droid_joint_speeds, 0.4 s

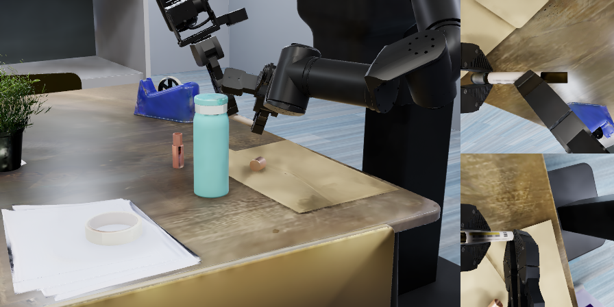R joints -58 -65 73 -128 -1 -13 84, 240 -115 105, -29 24 -93, 30 94 15, 15. L joints -46 46 -74 -122 117 48 23, 183 -82 66, -27 -71 -65, -54 -45 71, 18. Camera 1021 1168 462, -50 -82 -30, -85 52 0

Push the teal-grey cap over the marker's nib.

[0.03, -0.01, 0.02, -0.06, 0.03, 0.05, -0.03, 1.00, -0.06, -0.05, 0.02, 0.08, 0.06, 0.04, 0.01, 1.00]
